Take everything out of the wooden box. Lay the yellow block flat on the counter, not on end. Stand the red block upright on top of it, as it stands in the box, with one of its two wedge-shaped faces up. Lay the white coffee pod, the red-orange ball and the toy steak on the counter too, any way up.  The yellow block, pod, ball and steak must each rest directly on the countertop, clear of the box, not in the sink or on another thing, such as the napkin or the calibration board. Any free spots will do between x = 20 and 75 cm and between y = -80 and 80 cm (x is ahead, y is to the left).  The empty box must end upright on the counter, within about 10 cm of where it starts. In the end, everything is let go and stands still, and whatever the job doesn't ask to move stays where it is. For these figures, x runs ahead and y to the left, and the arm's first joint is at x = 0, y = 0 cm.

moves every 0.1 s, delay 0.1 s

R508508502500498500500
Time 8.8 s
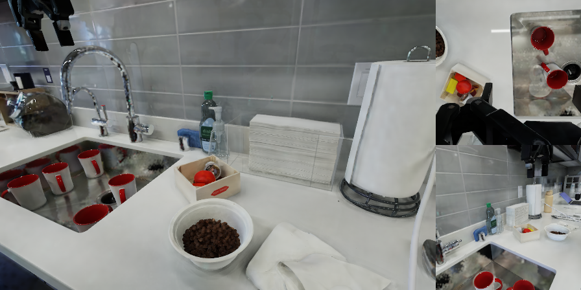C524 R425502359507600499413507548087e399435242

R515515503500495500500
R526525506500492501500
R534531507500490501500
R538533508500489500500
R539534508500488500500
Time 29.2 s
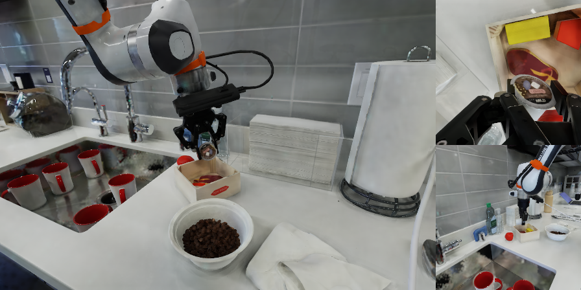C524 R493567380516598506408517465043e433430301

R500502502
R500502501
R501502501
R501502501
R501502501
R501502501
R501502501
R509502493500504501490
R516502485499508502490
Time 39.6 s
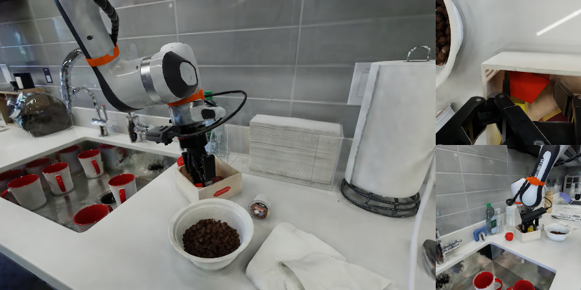C524 R490586364512597478447525581052e437436313

R488489505520498511500
R487488508516498507500
R485490513510498503500
R483492518507498500500
R484492519505498499500
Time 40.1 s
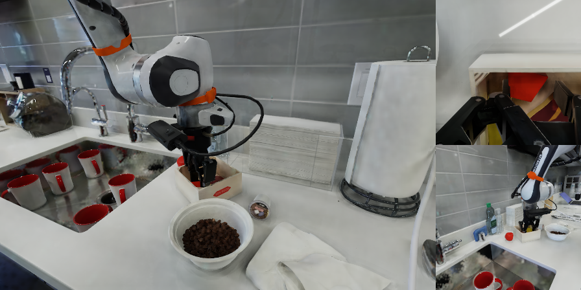C524 R486585368499600496445502584052e439434308

R486492519504499499500
R492474513503500498500
R497458507503501498500
R502451500502497499500
R504451495501493499500
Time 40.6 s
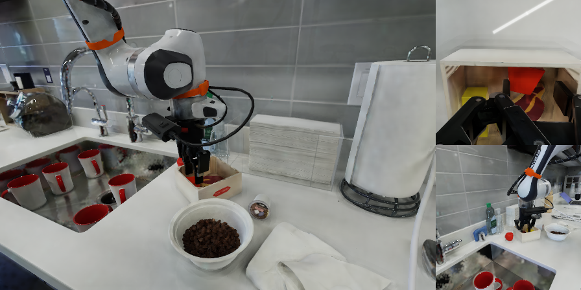C524 R483580374499600499443500582052e437433307

R506463492501485499500
R509476490501479499500
R511487489500475499500
R512494489500473499500
R513495490500472499520
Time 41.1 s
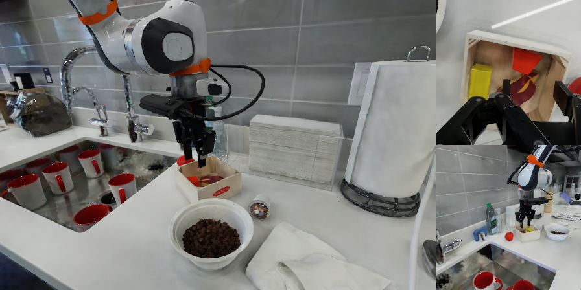C524 R485570374499600500428499569052e433430300

R514495491500472499520
R515495492500472499517
R515495493500472499508
R515496493500471499500
R515497493500471499500
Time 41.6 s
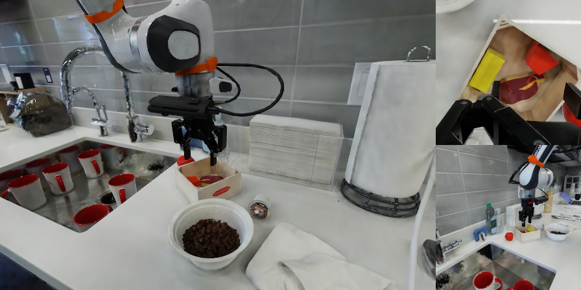C524 R489569372499600500409499541072e434430299

R516498493500471499500
R516498494500472499500
R516498494500472499500
R515499495500472499500
R515500495499472499500
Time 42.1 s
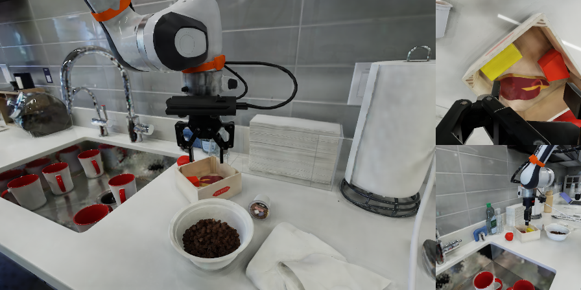C524 R493568370499600501400499503072e435430299

R515500496499472499500
R514501496500472499500
R513502496500471499500
R512504497500473499500
R511506498500474499500
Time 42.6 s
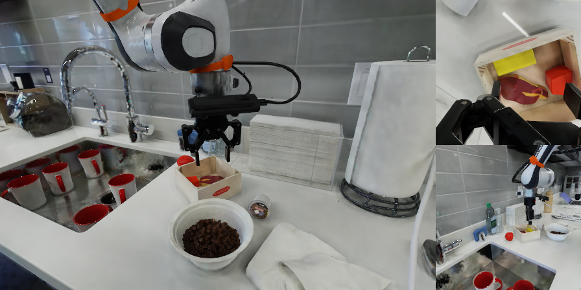C524 R497569369499600500404499472072e436430299

R509508499500477499500
R507509500500480499500
R507509501501482499500
R506507501501488498500
R506504502501492498500
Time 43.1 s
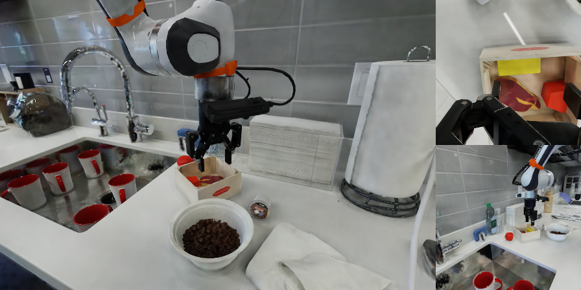C524 R498571368498600499414498449072e438431301

R506502502502496498500
R507501502502497497500
R507500502502498497500
R507500502502498497500
R505501501501498498500
